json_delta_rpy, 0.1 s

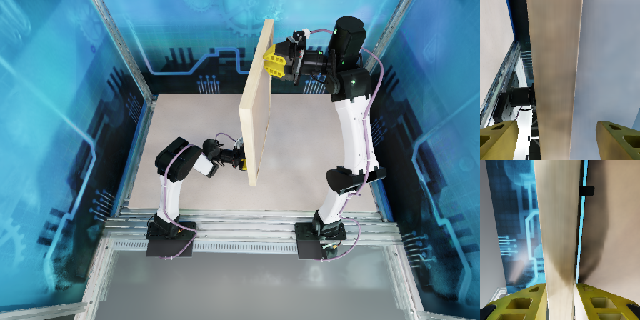R 314 -58 582, 11 99 -1, 1 -1 -100, 17. L 251 -37 159, -25 -97 5, 0 6 100, 55. Camera -184 0 955, 49 2 -87, 1 -100 -2

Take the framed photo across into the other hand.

{"right": {"position": {"x": -1.0, "y": -0.6, "z": 0.3}, "rotation": {"roll": 0.1, "pitch": -0.2, "yaw": 0.1}, "grip": 0.00}, "left": {"position": {"x": 0.6, "y": -0.1, "z": 0.0}}}
